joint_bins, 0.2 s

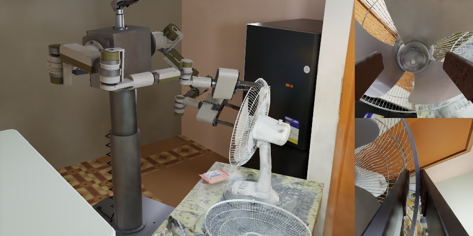R joints -5 79 -86 3 37 20, 650 109 567, 77 63 -11, 35 -28 89, 12. L joints 48 68 -102 40 87 -56, 554 151 396, 99 7 -14, -4 -76 -65, 84. Camera 1333 -1477 1042, -53 78 -34, 83 56 0

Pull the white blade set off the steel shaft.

128 128 128 128 128 128 0 126 128 131 126 126 127 255
